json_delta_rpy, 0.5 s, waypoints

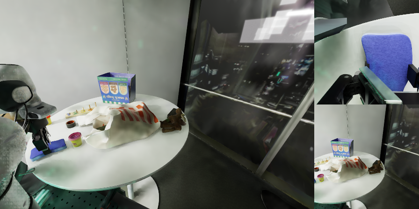R 254 -187 20, 0 0 -100, 89 -46 0, 57. Camera -321 -34 426, 34 -83 -43, -92 -39 4

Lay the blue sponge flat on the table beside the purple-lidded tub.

{"arm": {"position": {"x": -1.7, "y": 0.6, "z": -0.2}, "rotation": {"roll": 0.0, "pitch": 0.1, "yaw": -0.1}, "grip": 0.20}}
